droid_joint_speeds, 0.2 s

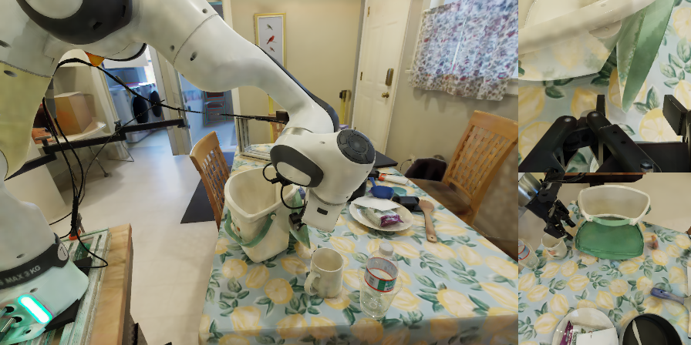R joints -3 39 -15 -103 51 125 41, 629 -70 151, 9 52 -85, 100 -3 9, 56. Camera 313 -523 577, 33 84 -43, 92 -40 -6

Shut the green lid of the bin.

[0.01, 0.00, -0.01, 0.00, 0.01, -0.01, -0.01, 0.33]
